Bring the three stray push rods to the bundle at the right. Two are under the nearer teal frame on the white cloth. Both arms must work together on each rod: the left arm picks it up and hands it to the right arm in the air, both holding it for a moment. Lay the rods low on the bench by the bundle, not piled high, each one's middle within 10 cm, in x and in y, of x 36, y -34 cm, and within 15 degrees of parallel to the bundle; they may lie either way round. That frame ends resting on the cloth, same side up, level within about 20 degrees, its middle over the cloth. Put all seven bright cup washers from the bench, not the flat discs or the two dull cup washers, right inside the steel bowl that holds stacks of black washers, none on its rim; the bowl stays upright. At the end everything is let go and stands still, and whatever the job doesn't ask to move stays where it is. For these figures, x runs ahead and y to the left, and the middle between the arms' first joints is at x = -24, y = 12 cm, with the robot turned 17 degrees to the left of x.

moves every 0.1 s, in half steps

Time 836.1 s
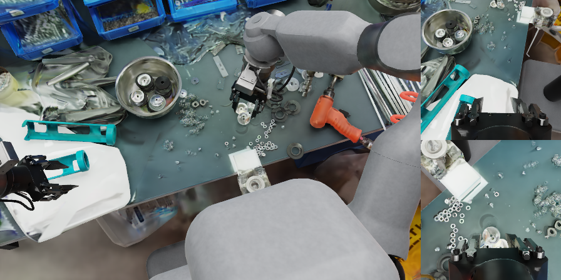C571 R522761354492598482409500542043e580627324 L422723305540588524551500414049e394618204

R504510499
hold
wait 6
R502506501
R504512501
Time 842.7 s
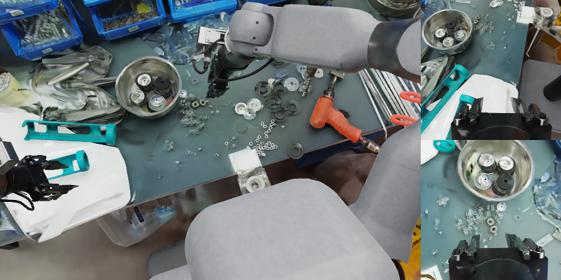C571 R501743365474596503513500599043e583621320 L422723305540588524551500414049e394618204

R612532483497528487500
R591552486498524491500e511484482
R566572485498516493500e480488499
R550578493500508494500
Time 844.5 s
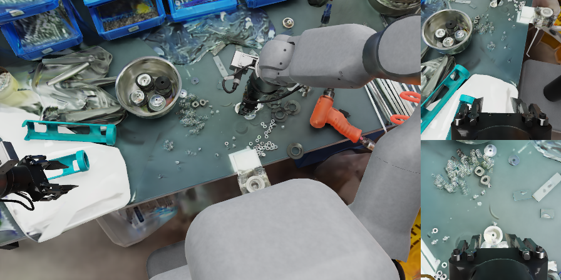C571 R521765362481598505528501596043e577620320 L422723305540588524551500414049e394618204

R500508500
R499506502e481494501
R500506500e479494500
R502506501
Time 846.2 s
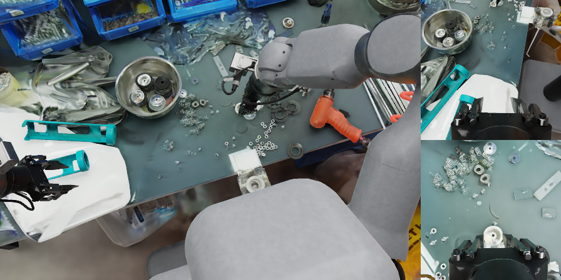C571 R521766362481598505529501596032e574618320 L422723305540588524551500414049e394618204

R489434503
R480408505
R447402519505498505490
R420410526506498510490e460458466
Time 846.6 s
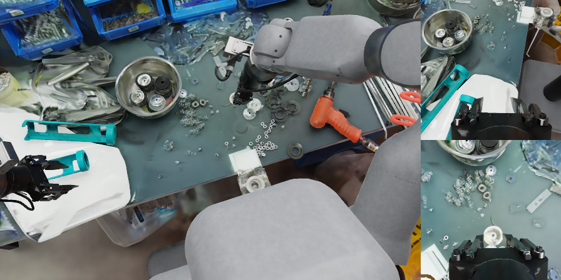C571 R514750363479598505529501596032e573611314 L422723305540588524551500414049e394618204

R398440532505498512490e442480490
R385466541507496512490
R380490537505496514490
R375494538505498514490
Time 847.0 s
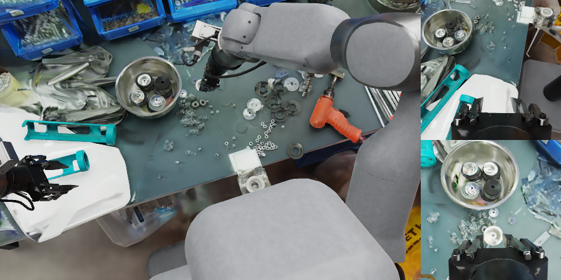C571 R491744369470595507527501596032e562611316 L422723305540588524551500414049e394618204

R375496538505498514490
R375496538506498514490
R377498539506498514490e463550537
R378500537505498514490e464558540
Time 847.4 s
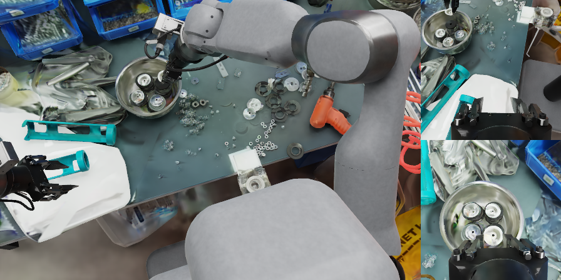C571 R466744376461592510525500597032e552620322 L422723305540588524551500414049e394618204

R404524532503498511490
R429546526504498509490
R465550515
R483538508e504544524
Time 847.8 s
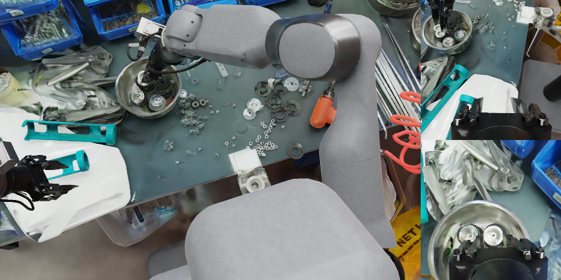C571 R454752379457590510523500597032e546630328 L422723305540588524551500414049e394618204

R494516507500502500514e514528516
R497504503499502502513
R496494505502500501510
R499496504
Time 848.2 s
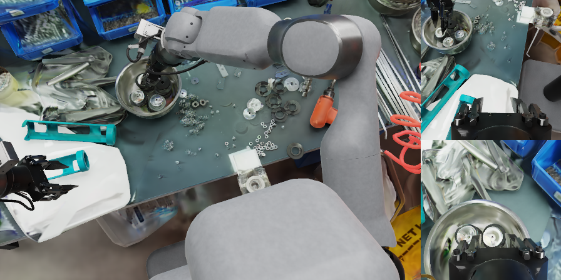C571 R454754380457590510524500597043e547633330 L422723305540588524551500414049e394618204

hold
R498496501
hold
hold
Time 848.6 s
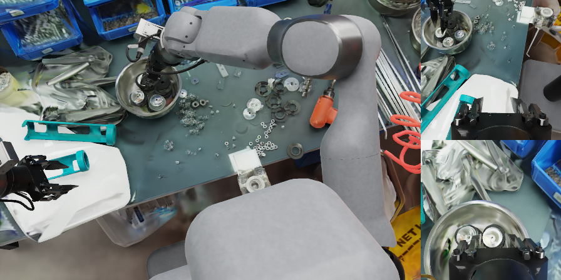C571 R453754380457590511524500597043e547632330 L422723305540588524551500414049e394618204

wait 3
R502482499
R504466499
R534448489499486498500
R566444479497472495500e557460482
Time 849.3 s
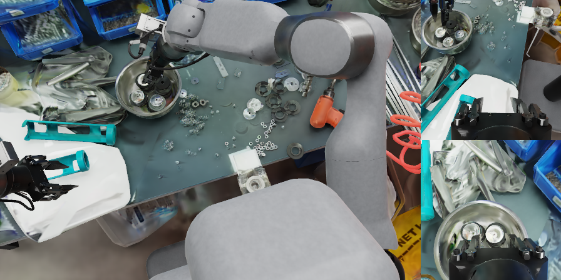C571 R458746378458590507516500599043e551628328 L422723305540588524551500414049e394618204

R597464479500460492500e566468485
R610492468499450489500
R618506462499448487500
R619502467501448488500
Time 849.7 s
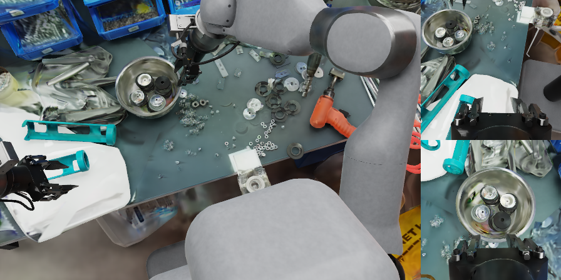C571 R480743372465593493479499598043e562622325 L422723305540588524551500414049e394618204

R620502465501448488500
R618502464504448487500
R618504462505448489500
R618504462505446489500e553484479
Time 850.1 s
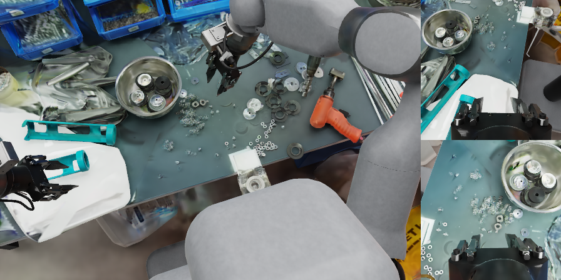C571 R504743365478596486443499582043e570619321 L422723305540588524551500414049e394618204

R616524464505450489500
R603542464504454493500
R581570469502468494500
R558586477501482496500
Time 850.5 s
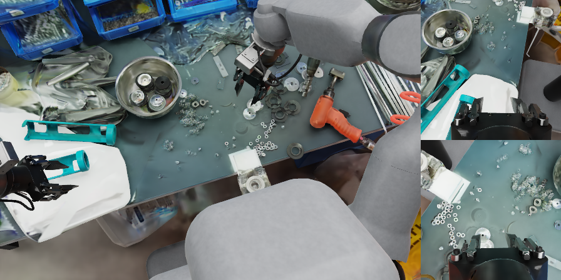C571 R523753360487598485422499562043e577619320 L422723305540588524551500414049e394618204

R533574480499490498500
R519554484
R507528496
R507512498
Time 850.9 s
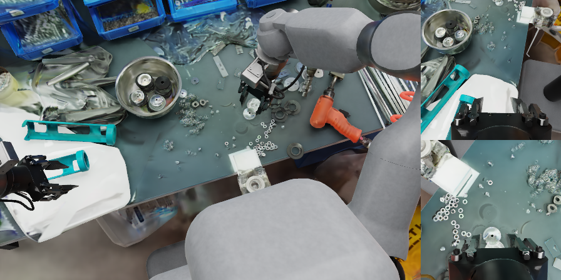C571 R526762358488598484420500560043e577624323 L422723305540588524551500414049e394618204

hold
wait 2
R504508499
R504514499
R504512499
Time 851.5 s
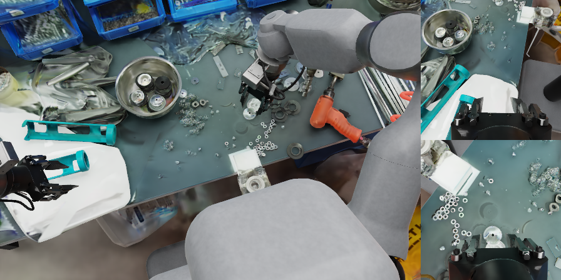C571 R526764358488598484420500560043e577624324 L422723305540588524551500414049e394618204

R502512501
R502512501
R502510499
R500506500
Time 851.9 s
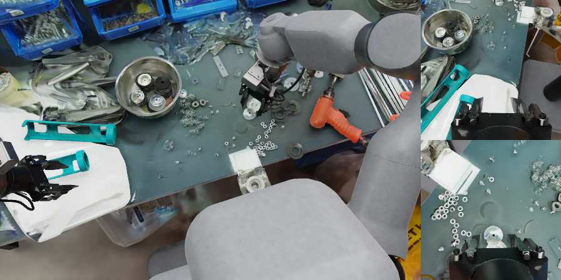C571 R527766358488598484420500560043e577626325 L422723305540588524551500414049e394618204

R500508500
R500508500
R500506500
R501504502
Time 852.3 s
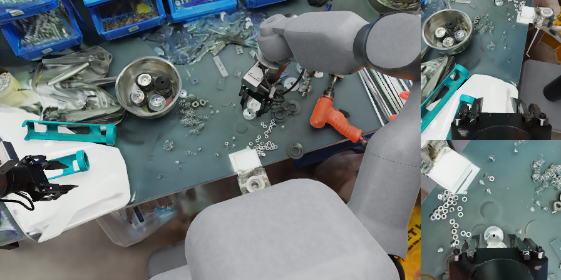C571 R527767358488598484420500560043e576626325 L422723305540588524551500414049e394618204

hold
R500502500502500501477
R500504500500500500477
R501504498500500500483
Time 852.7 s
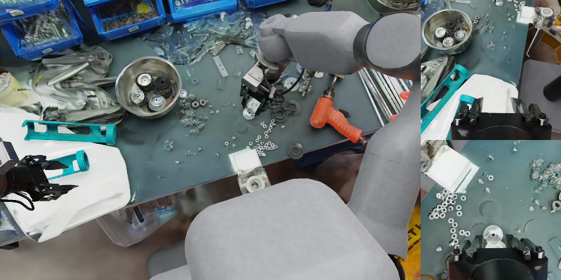C571 R526767358488598484420500560034e576626325 L422723305540588524551500414049e394618204

R502504499500500500486
R501504498500500500486
R501504498500500500486
R501504498
R501504498
R501504498
R501504498
R501486498
R499468498
R485426502498502499490
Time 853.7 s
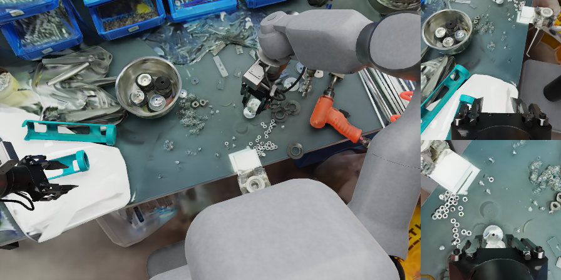C571 R527763358488598483420501561034e576624323 L422723305540588524551500414049e394618204

R470396502498506499490
R428396513495514503490
R399416513491522504490
R377454518486526505490
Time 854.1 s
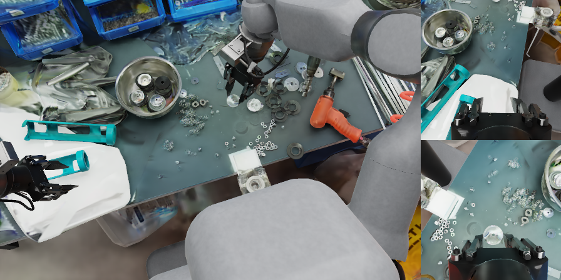C571 R511745359484596479429504570034e571619321 L422723305540588524551500414049e394618204

R366480519484530506490
R364498518483532508490
R364498520485532508490
R364500518485534508490
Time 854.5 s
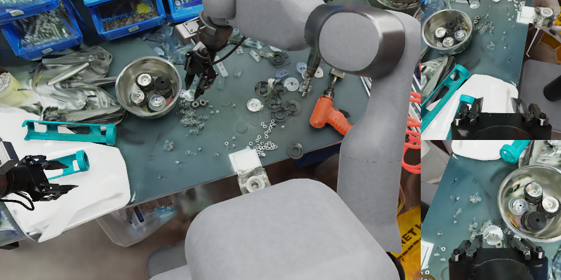C571 R483744362474592472447511584034e558627328 L422723305540588524551500414049e394618204

R364500518487534511490e454558531
R394528514492524508490e468566533
R422554512494516507490
R458556503495508503490
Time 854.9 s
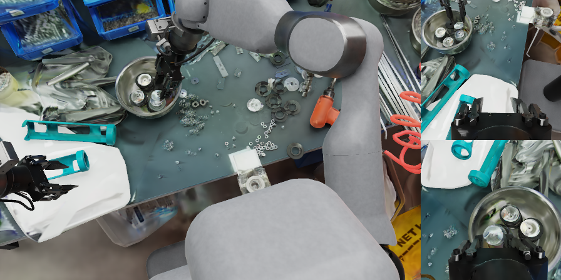C571 R464751364465589471461514591034e550639333 L422723305540588524551500414049e394618204

R482544503
R493520504499500502514e506524510
R496506499500500500510e509514507
R498496501500502500507
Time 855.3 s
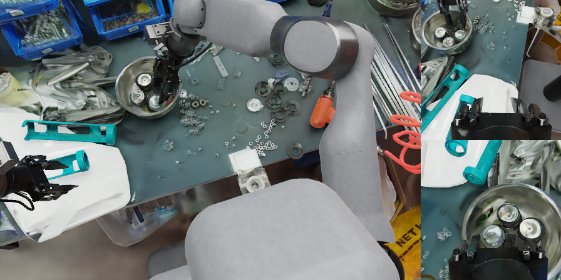C571 R463755364464589471461515591043e550644335 L422723305540588524551500414049e394618204

hold
hold
hold
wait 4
R500484500
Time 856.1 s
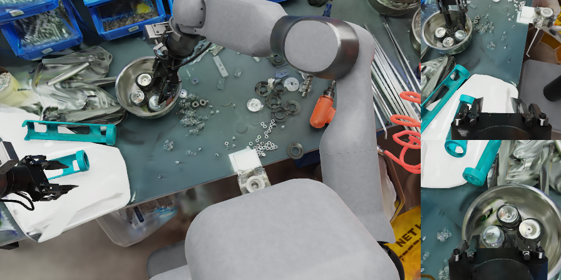C571 R462754365464589471462514591043e551642334 L422723305540588524551500414049e394618204

R500468500
R516432494501502502500
R535408487503504503500e568442479
R573418475507510504507e611432466
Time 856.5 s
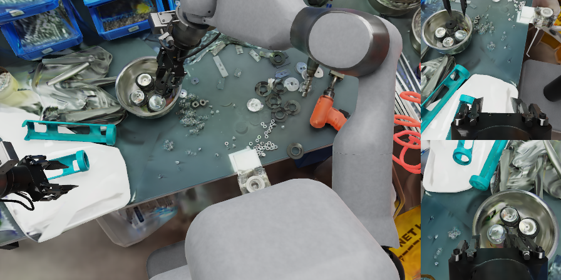C571 R468740364462589475465511593044e561634331 L422723305540588524551500414049e394618204

R601444457507512504507
R621462444506514502509
R619466446508514502506
R612468448508512502507
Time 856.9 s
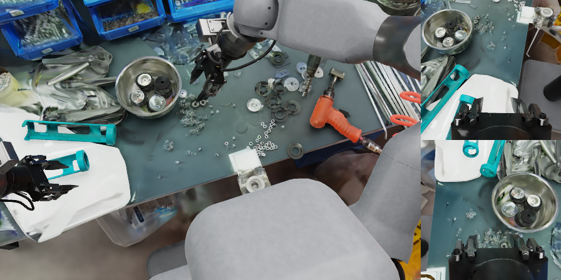C571 R491731357458589485475504597054e588624319 L422723305540588524551500414049e394618204

R605472450508512502505
R573480462506508502505
R545488473502504501500
R520494487
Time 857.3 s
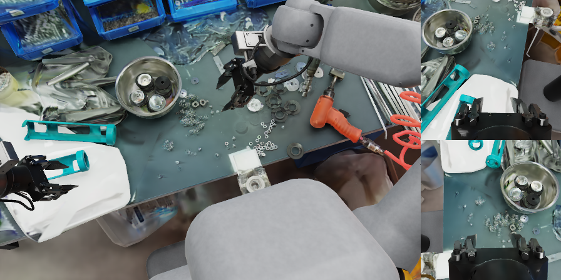C571 R505727351456589491480500598059e604622308 L422723305540588524551500414049e394618204

R507500496
R503502497
hold
hold
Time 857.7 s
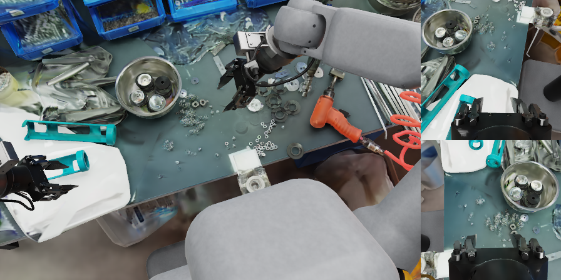C571 R505727351456589491480500598059e605622307 L422723305540588524551500414049e394618204

hold
hold
hold
hold
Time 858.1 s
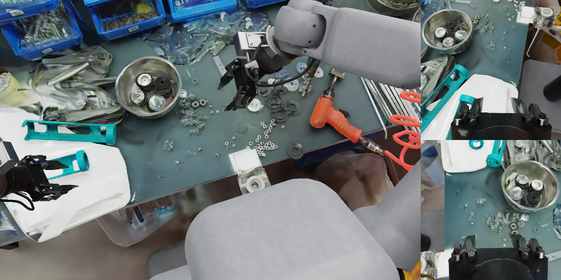C571 R505727350456589491480500598059e605622307 L422723305540588524551500414049e394618204

hold
hold
hold
hold
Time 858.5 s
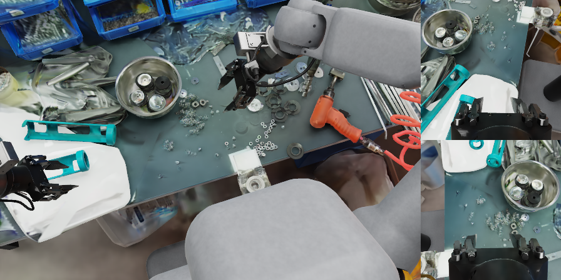C571 R505727350456589491480500598059e605622307 L422723305540588524551500414049e394618204

done
